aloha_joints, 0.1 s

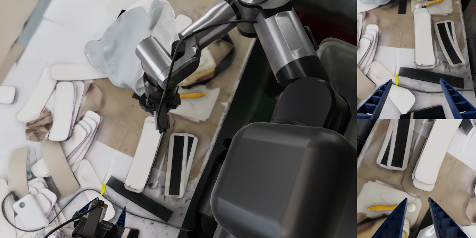R joints -61 -67 59 -112 96 -74 28, 335 -156 176, -3 22 -98, 86 50 9, 38. L joints -40 76 -46 -100 -65 -56 -22, 354 180 188, 5 -64 -76, -100 -9 1, 87. Camera 199 1 1037, 8 -18 -98, -92 -39 0
[-0.695, 1.319, -0.798, -1.752, -1.137, -0.970, -0.377, 0.86, -1.059, -1.167, 1.025, -1.962, 1.673, -1.300, 0.491, 0.38]

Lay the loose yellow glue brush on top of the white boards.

[-0.696, 1.319, -0.799, -1.751, -1.137, -0.970, -0.377, 0.87, -1.061, -1.177, 1.087, -1.968, 1.743, -1.268, 0.402, 0.38]
